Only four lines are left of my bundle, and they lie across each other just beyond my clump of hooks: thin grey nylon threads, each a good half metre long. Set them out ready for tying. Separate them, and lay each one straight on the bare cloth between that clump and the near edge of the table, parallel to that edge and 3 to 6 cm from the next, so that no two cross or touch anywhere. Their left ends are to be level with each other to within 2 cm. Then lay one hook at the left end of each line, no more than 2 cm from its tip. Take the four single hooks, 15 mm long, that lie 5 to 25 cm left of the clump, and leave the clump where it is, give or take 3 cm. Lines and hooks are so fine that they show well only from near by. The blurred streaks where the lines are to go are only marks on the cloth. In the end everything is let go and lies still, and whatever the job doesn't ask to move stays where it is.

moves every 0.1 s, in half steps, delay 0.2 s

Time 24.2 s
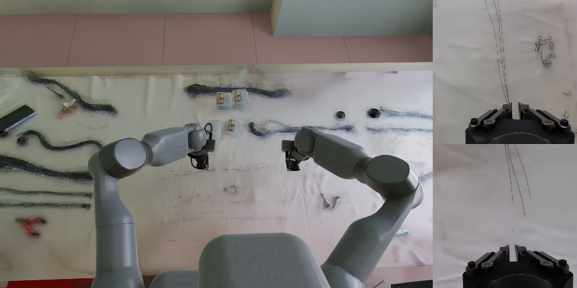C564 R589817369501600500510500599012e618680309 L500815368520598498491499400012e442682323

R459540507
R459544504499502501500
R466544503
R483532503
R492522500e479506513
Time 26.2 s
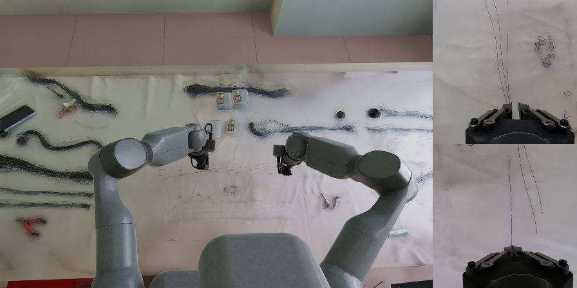C564 R583811361500600499507501600000e618672306 L500815368520598498491499400012e442682323

R571426466501496501500
R603460479e547468436
R626484487e544488442
R644500488
R646504493
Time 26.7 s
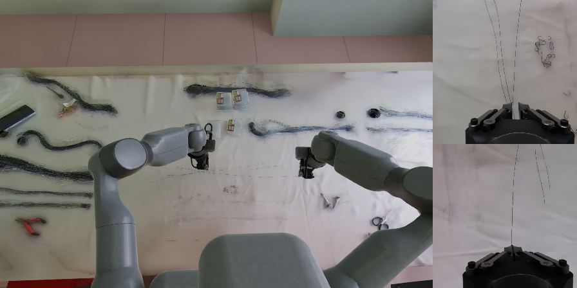C564 R602799354499600499503501600000e630662292 L500815368520598498491499400012e442682323

R640512495
R636520497
R622540500500506497500
R615558501500506497500
R602566503e497556523
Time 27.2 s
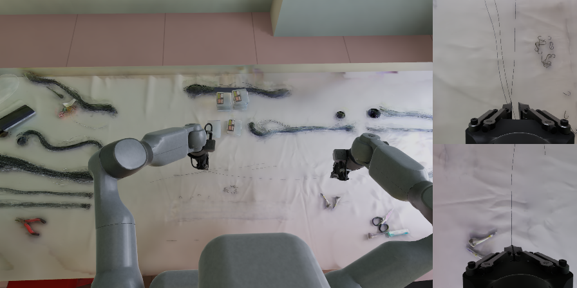C564 R634803354499600500504500600000e636667285 L500815368520598498491499400012e442682323

R598566504
R572550504499504499500
R552536498
R523516503
R510506501
